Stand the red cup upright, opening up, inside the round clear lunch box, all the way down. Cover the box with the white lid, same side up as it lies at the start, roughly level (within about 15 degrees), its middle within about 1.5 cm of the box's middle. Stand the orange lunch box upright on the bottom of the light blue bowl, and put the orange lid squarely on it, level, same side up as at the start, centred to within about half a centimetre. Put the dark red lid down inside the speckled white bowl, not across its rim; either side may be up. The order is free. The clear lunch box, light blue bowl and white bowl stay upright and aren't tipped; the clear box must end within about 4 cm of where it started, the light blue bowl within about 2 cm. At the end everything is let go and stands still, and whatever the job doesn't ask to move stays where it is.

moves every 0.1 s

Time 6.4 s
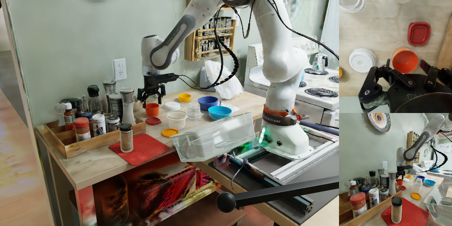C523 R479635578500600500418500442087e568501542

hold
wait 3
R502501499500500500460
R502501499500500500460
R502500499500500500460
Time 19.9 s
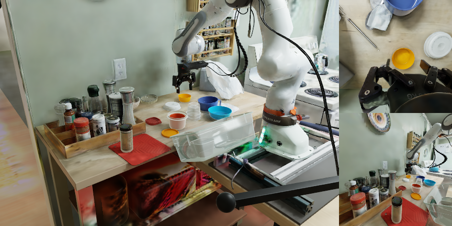C523 R523634631505600494419500442088e581502556

hold
R501506500
R502513500
R502517500
R501520501
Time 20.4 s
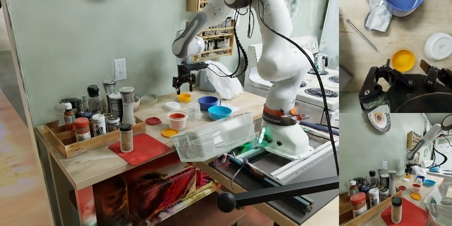C523 R524636630505600493419500442087e580503557

R500517503
R499514504
R498509505
R498506505
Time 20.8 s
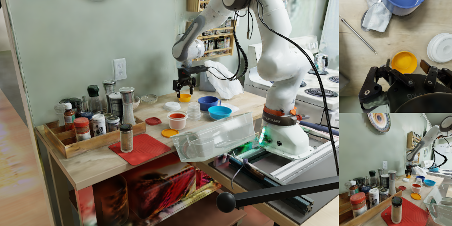C523 R524640629505600492418500442087e579504558

R498503506
R498502505
R498502505
R498502505
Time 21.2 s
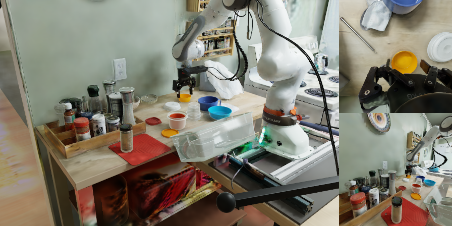C523 R524640630505600493418500442087e579504558

R499502504
R500502503
R501501502501500500460
R502500501501500500460
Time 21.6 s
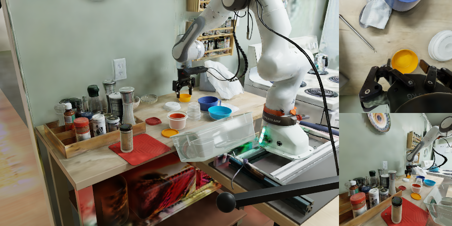C523 R523641631504600494418500442080e579505559

R502500500501500500460
R502500499500500500460
R502500499500500500460
R502500499500500500460
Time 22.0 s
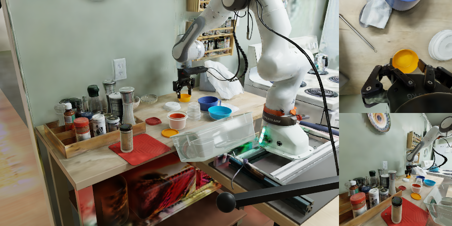C523 R523641631504600494418500442074e579504558

R502500499
R502500499
R502500498
R502500498
R502494498
R502489498
R502467498
R501445498
R501448496
R501460495
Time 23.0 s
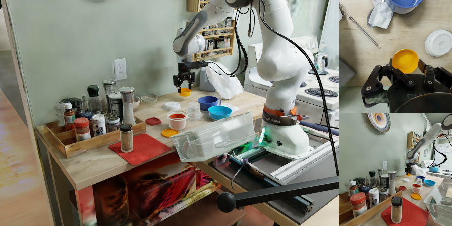C523 R524631632503600496418500442074e581501556

R501477493
R501491492
R501497492
R501497493
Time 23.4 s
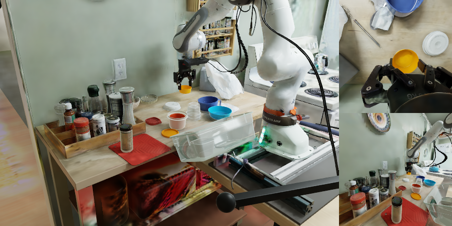C523 R524628632504600495418500442074e582499554

R499496495
R498495496
R498495498
R498496500
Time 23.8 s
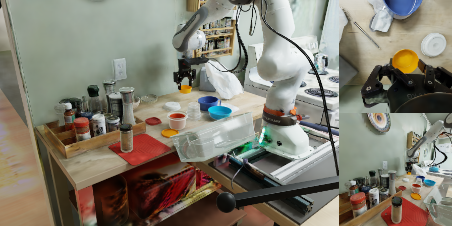C523 R524628630504600494418500442074e583499553

R499498501
hold
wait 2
R507498490
R514495480
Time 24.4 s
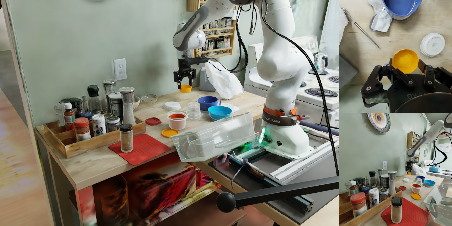C523 R524627630504600494418500442074e583498552

R522492468
R527489459
R528488458
R528488457
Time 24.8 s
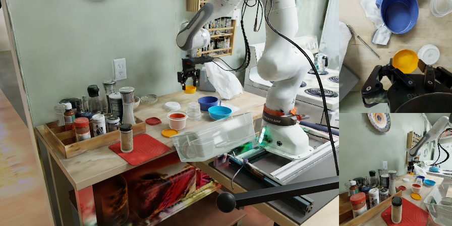C523 R530625620505600492418500442074e587493546

R529488457503500501490
R529489458503500501490
R530490457503500502490
R530490457503501502490
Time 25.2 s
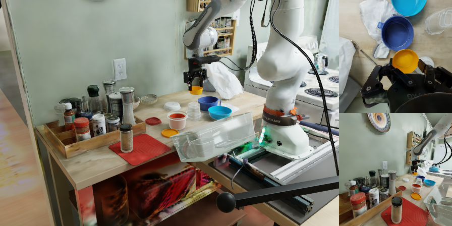C523 R538622608506599491419500442074e593487536

R529491458503501502490
R529492458503500502490
R528492457504500502490
R527493458504500502490
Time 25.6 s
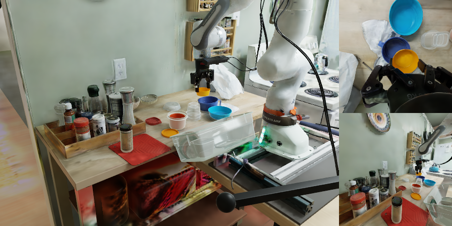C523 R546620596506599491418500442074e600483526

R527495458504500502490
R528496458504500503490
R526498459503500503490
R526502459503500503490
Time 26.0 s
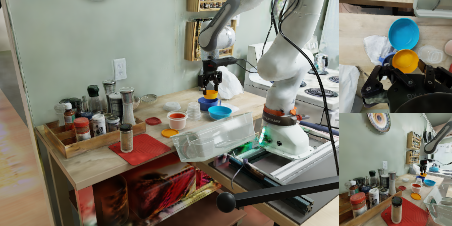C523 R555620584506599491418500442074e607482515

R526506459504500503490
R524509461504500502490
R521520466504500502490
R516526473504500503490
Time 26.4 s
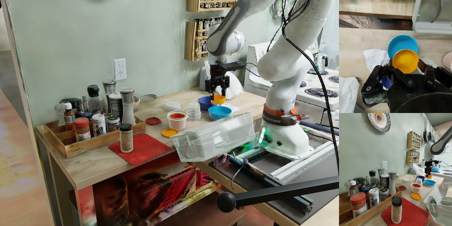C523 R562623573506599492419500442074e612481506

R511528481503501503490
R505529489503501502490
R500527496
R497525500
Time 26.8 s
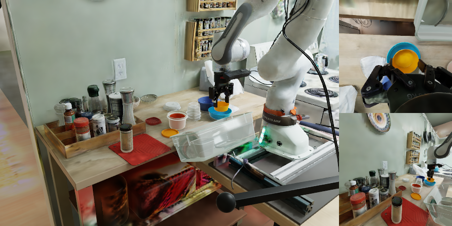C523 R565630569505600493419500442074e612481507

R495524502
R495518502
R495516502
R495514503
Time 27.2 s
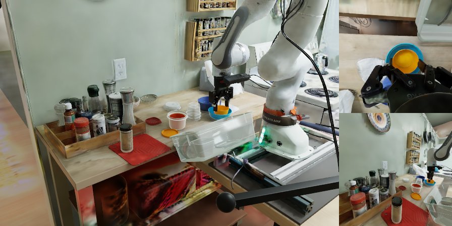C523 R565635568505600493419500442074e608481512

R495513503
R495514504
R495514504
R495513504
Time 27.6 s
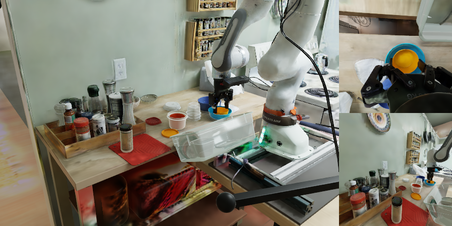C523 R565638568505600493419500442074e606482516

R495510504
R495507504
R495505504
R495504505
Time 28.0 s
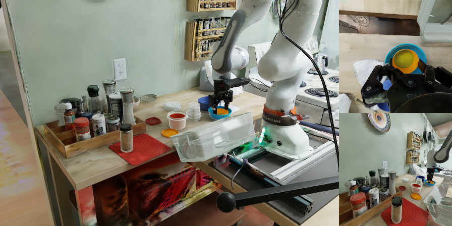C523 R565639568504600494419500442074e605482518

R495503504
R497502503
R498501502500500500514
R499501501500500500507
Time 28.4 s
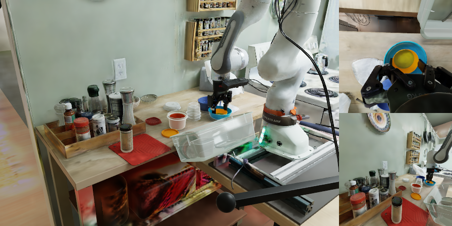C523 R564640569504600494418500443077e603482519

R500500500500500500507
hold
hold
hold
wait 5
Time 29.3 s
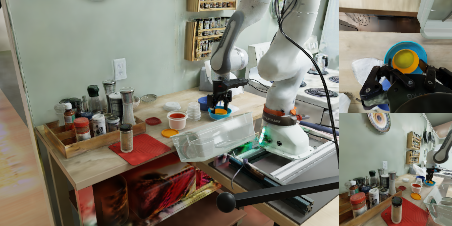C523 R564640569504600494418500443080e604482519

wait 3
R501491499
R501482499
R495470495500501500500
R489459490500502500500
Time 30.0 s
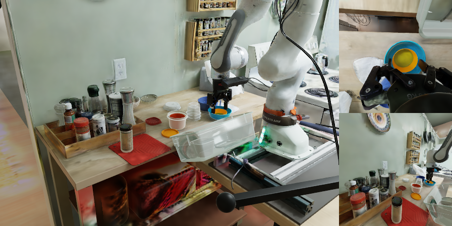C523 R563637569504600494418500443080e606482516

R478458483500507500507
R470460477500510500507
R465466472500513500505
R463473469499516500500
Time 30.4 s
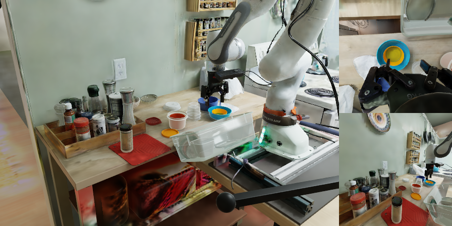C523 R555627564504600495413501451088e612482505

R462477468499519500500
R466482471498518500500
R465485471498520500500
R463486470497522500500
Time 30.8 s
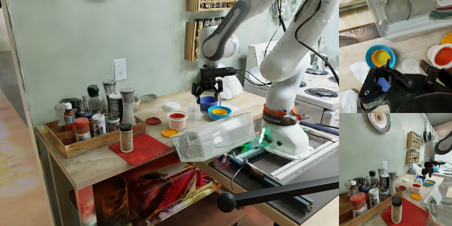C523 R545622557502600496405501467088e614482501

R470489475497518500500
R467490473497519500500
R465492472497521500500
R471494476497517500500
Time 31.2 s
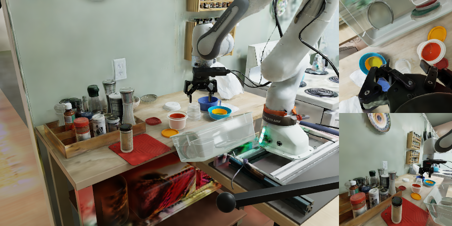C523 R536619550500600496401499486088e613482500

R468497473496519499500
R465499471496521499500
R470500475496517499500
R466502472496518499500
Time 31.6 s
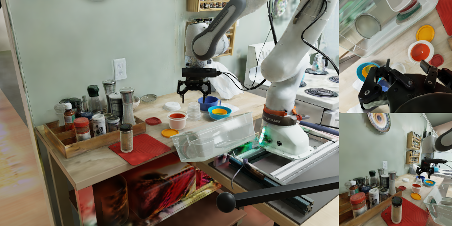C523 R527618544499600497400499504088e610482500

R463504471496520500500
R467505474496518500500
R463509473496517500500
R461513472496518500500
